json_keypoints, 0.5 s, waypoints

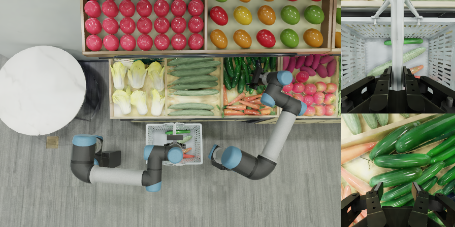R 560 -570 402, 27 24 -93, 93 -32 18, 50. L 145 -74 395, 18 0 -98, 0 -100 0, 17. Camera 162 -51 1651, 14 0 -99, 0 -100 0
{"right": {"points": [528.0, -598.8, 513.9, 527.5, -558.9, 395.5, 592.5, -581.4, 408.3]}, "left": {"points": [123.4, -73.4, 513.0, 144.9, -92.4, 395.0, 144.8, -54.9, 394.9]}}

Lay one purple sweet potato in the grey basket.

{"right": {"points": [550.7, -817.5, 497.2, 561.2, -785.4, 376.9, 619.0, -821.7, 392.6]}, "left": {"points": [123.4, -73.2, 512.9, 144.9, -83.5, 394.9, 144.8, -63.5, 394.8]}}
